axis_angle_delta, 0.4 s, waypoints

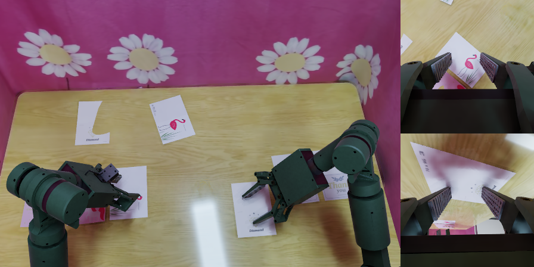R 304 -120 16, -11 52 -85, -98 -22 0, 61. L 374 190 52, 25 -31 -92, -77 -64 0, 59. Camera 54 36 929, 46 -4 -89, -10 -100 0

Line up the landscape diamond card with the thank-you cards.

right position: 2.3 -0.4 0.0; rotation: -0.75 0.19 -0.63 0.3; gripper: 6.0
left rotation: -0.63 -0.51 0.59 0.9; gripper: 6.0
